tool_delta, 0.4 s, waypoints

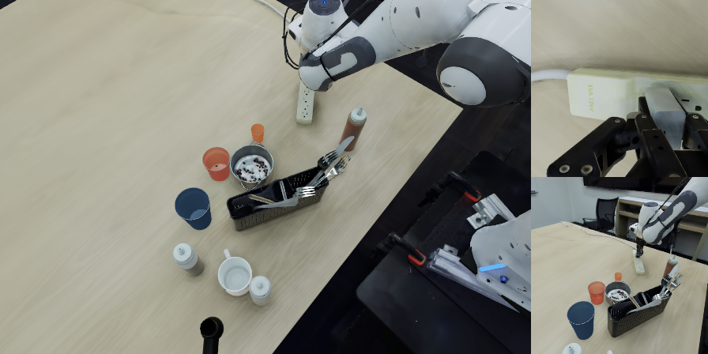R 133 850 783, 2 96 27, -12 28 -95, 23. Camera 894, 0 90 44, 100 1 0

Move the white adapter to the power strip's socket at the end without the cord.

R502499472477502500477
